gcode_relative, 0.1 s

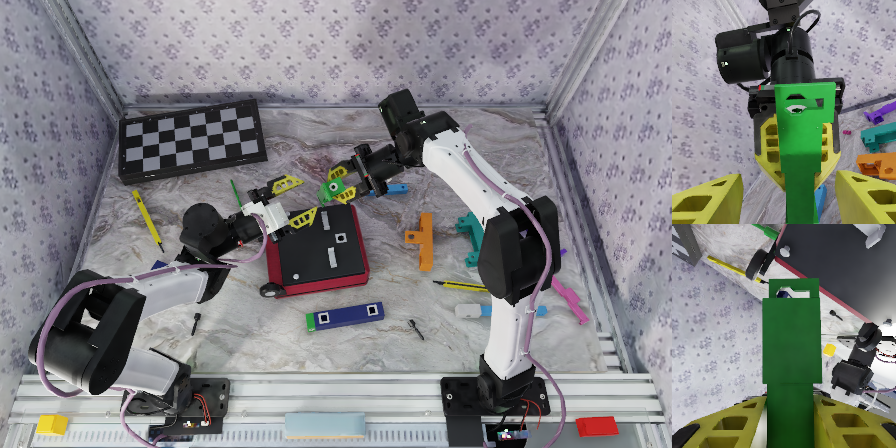R 342 -2 211, -13 83 -54, -78 -42 -46, 20. L 297 53 250, 44 -89 13, -75 -44 -49, 45. Camera -170 -2 953, 50 0 -86, 0 -100 0

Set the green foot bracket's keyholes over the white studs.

T1 G91 G1 X0.0 Y0.0 Z0.0 A0.0 B0.0 C0.0 S7.0
T2 G91 G1 X-0.2 Y0.0 Z-0.3 A0.0 B-0.2 C0.0 S45.5
